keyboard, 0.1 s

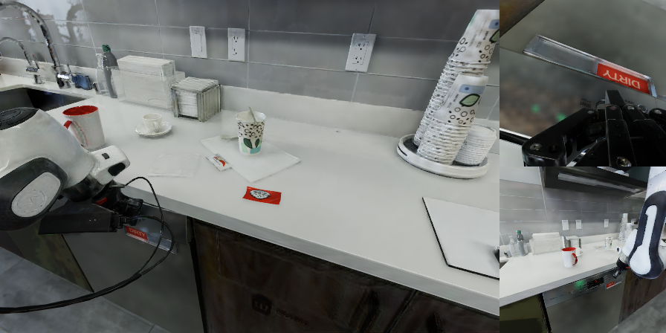R -287 454 455, 17 93 34, -99 15 7, 1. Camera 361, 1 53 85, 100 -3 0

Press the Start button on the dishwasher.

> a4 s9 x1
